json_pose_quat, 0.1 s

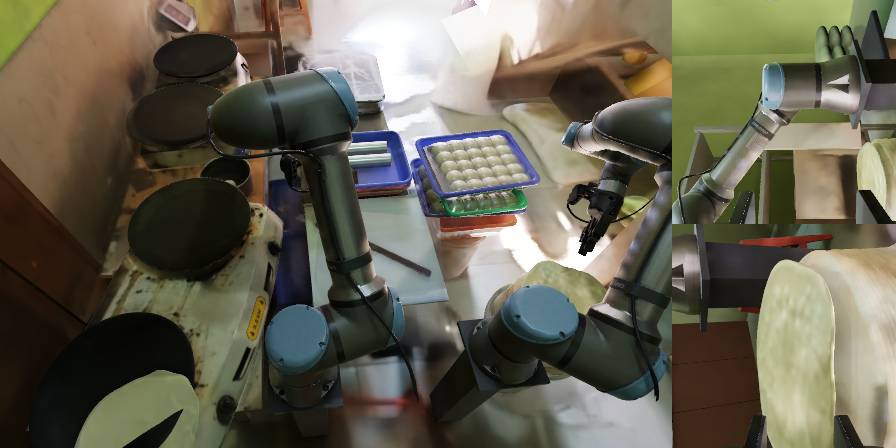R 260 -582 111, -73 57 -38, 29 -23 -93, 41. L 428 77 288, -77 -64 0, 0 0 -100, 60. Camera -260 182 1013, 60 -6 -80, -10 -99 0
{"right": {"position": [0.260, -0.582, 0.111], "rotation": [0.502, -0.746, -0.363, 0.246], "gripper": 0.041}, "left": {"position": [0.428, 0.077, 0.288], "rotation": [0.301, -0.300, -0.639, 0.641], "gripper": 0.060}}

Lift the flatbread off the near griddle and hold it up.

{"right": {"position": [0.302, -0.527, 0.139], "rotation": [0.530, -0.724, -0.366, 0.247], "gripper": 0.040}, "left": {"rotation": [0.301, -0.299, -0.640, 0.641]}}
